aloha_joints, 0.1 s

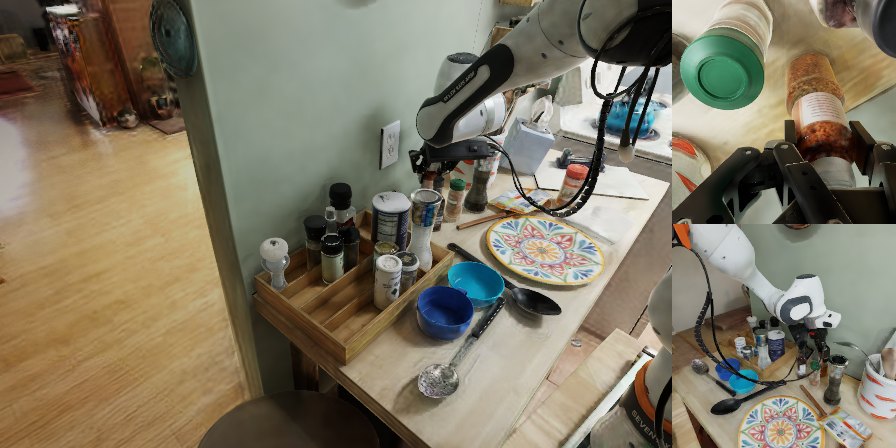R joints -21 28 2 -108 -6 153 15, 662 -229 99, 23 -13 -97, 50 86 1, 43. Camera 25 535 634, 67 -47 -58, -58 -81 -1
[-0.358, 0.491, 0.035, -1.893, -0.106, 2.664, 0.264, 0.48]

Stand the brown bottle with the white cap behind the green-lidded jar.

[-0.353, 0.483, 0.028, -1.910, -0.111, 2.670, 0.273, 0.04]
